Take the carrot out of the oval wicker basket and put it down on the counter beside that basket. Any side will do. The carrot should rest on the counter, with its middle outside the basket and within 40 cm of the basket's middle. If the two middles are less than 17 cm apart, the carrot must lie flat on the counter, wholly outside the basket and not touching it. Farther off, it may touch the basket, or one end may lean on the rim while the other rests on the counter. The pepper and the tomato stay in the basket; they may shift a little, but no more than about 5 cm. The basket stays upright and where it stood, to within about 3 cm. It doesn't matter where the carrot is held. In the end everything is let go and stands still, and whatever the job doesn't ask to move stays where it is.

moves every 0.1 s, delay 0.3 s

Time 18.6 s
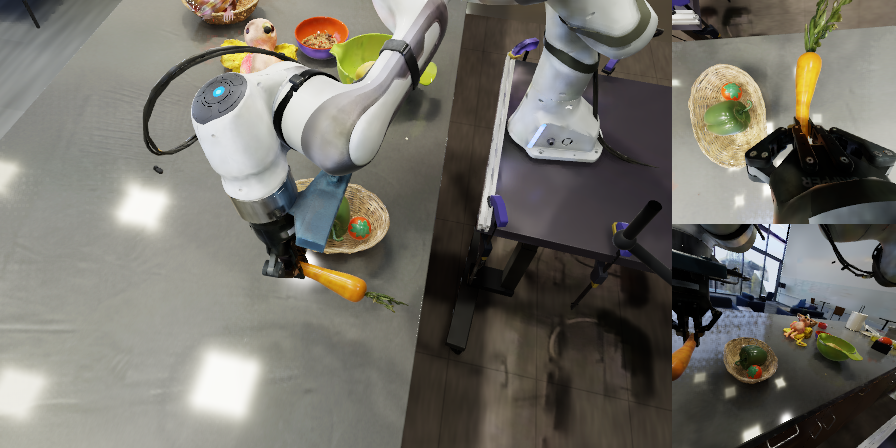C555 R487679352522597493470500405016e559598437

R489527489499505502490
R489518491500505503490
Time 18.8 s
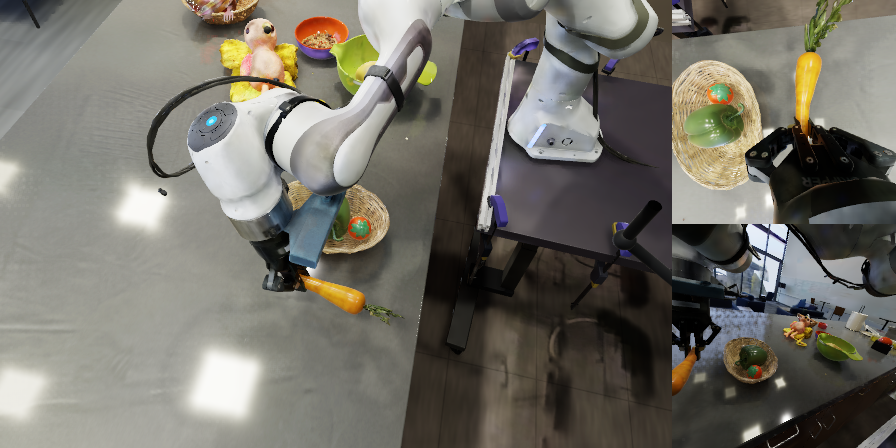C555 R487689351527596492467501406016e557604436

R489513493500505503490
R489511493500505503490
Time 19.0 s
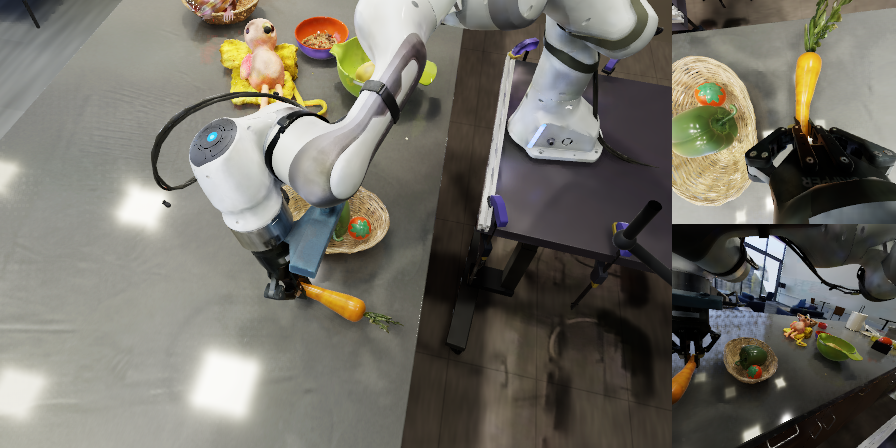C555 R488696350529595491466501406016e556608436

R489510494500504503490
R489510494500504503490
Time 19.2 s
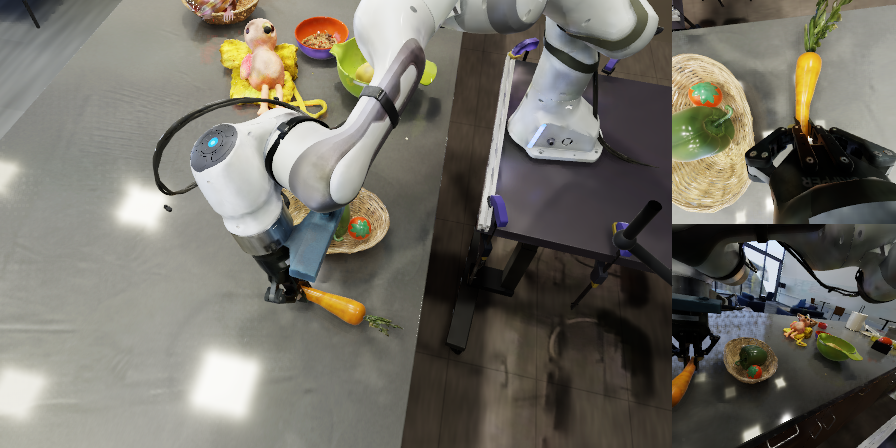C555 R488697350529595491466501406016e555609435

R489510494500504503490
R491510495500504502490
R494507496500503502490
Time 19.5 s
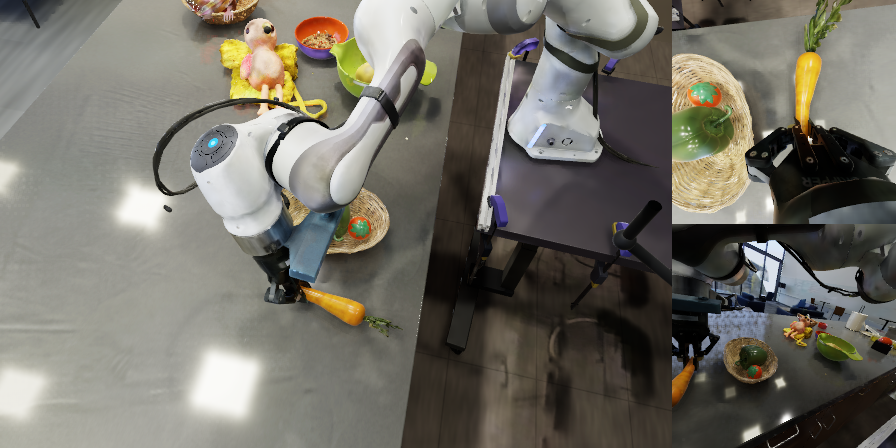C555 R487697350528595491466501406016e555609435

R496504498
R498500500
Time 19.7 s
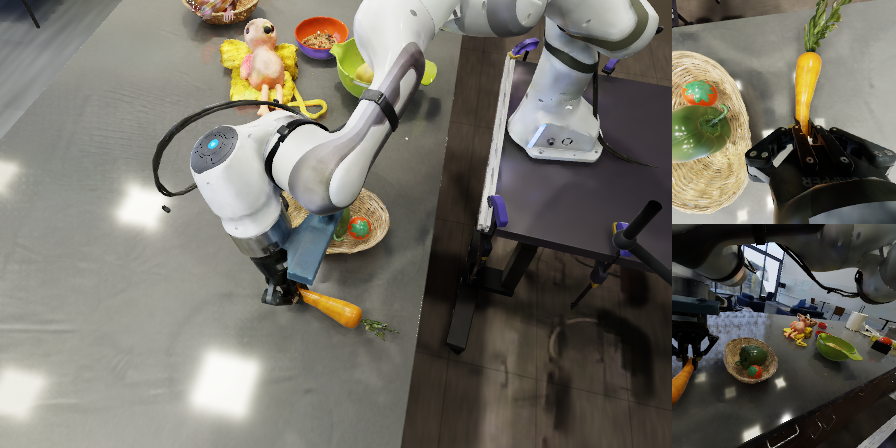C555 R486698349527596491464501407016e555610434

R499498501
R500498501
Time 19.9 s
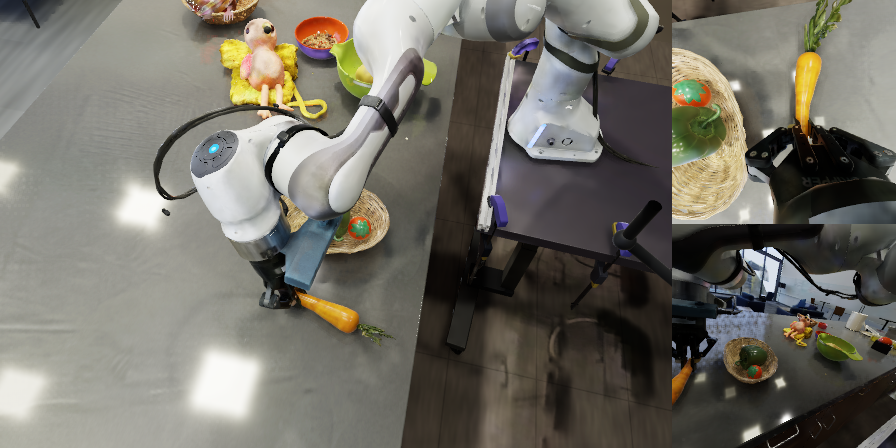C555 R485700348526596490463500407016e555611434

R501499502
R501499502
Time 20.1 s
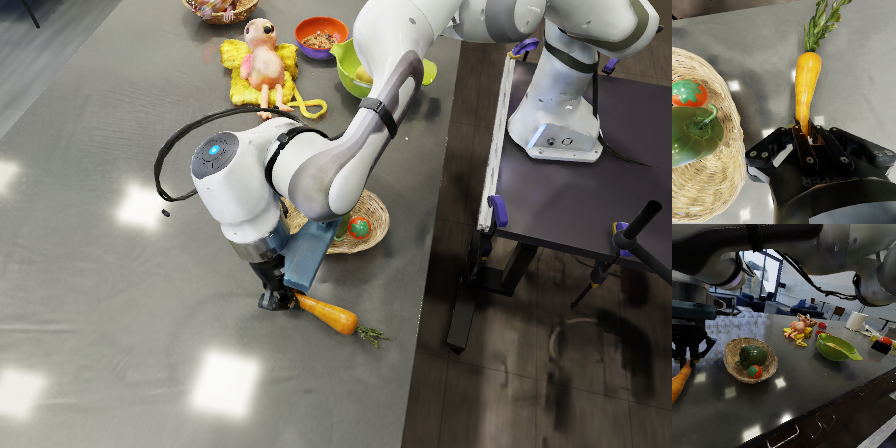C555 R485700348526596490462500407016e555611434

R501499502
R501499502
